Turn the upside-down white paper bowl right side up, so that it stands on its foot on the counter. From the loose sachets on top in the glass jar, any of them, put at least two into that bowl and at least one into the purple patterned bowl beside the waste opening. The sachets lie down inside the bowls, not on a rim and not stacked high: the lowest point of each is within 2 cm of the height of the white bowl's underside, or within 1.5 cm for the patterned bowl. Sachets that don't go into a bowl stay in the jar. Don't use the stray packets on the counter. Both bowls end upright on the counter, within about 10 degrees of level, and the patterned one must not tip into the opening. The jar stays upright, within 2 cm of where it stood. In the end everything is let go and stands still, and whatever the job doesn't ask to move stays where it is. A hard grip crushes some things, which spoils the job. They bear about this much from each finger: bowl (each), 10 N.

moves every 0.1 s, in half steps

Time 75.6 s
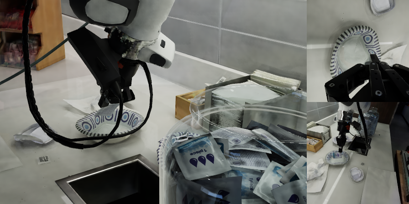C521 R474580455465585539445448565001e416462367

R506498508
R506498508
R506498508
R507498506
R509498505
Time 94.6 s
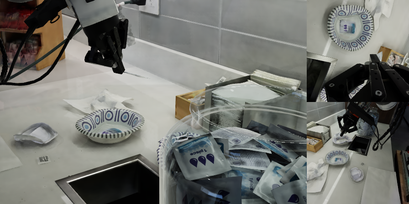C521 R484559447522587543543452576002e393450352

R447552552505504496498
R454560549504504494498
R463562540504504494498
R477544528505504496498
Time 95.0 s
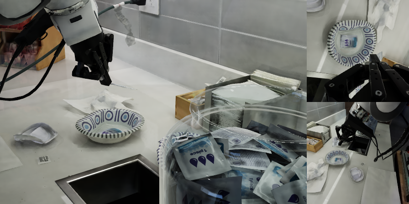C521 R477568454523587544542451576002e395452357

R485538520505504496498
R494530516505504496498
R495526513504502494498
R497522512504500494498
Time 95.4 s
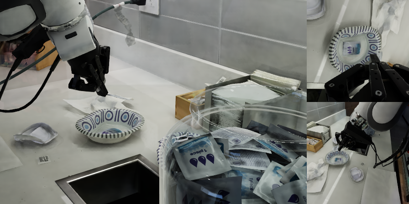C521 R475574456523587544543450575002e398453361

R498518514504500494498
R499512513504500494498
R503508512502500495498
R507506510
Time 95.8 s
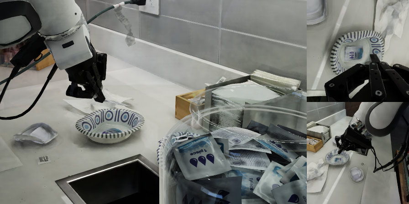C521 R473579458523586544543450575002e400455364

R507506510502500495498
R507504510504500494498
R506500508504500494498
R509496505504500494498
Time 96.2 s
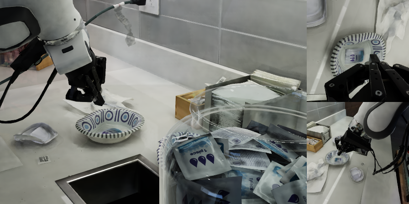C521 R473581459524586545543449575002e401456366

R510492502
R512488501
R512488501
R509486500
